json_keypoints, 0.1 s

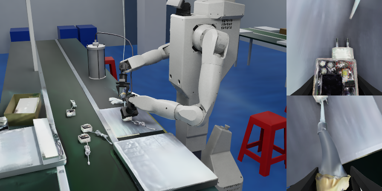R 362 -404 101, 18 43 -89, 93 -36 2, 50. L 400 -177 25, 5 -64 -77, -100 -9 0, 59. Camera 958 1705 893, -32 -88 -34, -94 34 0
{"right": {"points": [341.0, -455.2, 207.2, 329.7, -391.6, 100.2, 395.2, -416.5, 101.4]}, "left": {"points": [393.9, -99.8, 116.9, 360.9, -180.1, 25.0, 439.8, -173.2, 24.8]}}

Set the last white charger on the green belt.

{"right": {"points": [335.9, -465.1, 209.8, 341.8, -407.7, 103.6, 368.7, -417.5, 103.6]}, "left": {"points": [407.9, -100.5, 147.6, 380.6, -180.3, 55.9, 447.7, -174.6, 55.7]}}
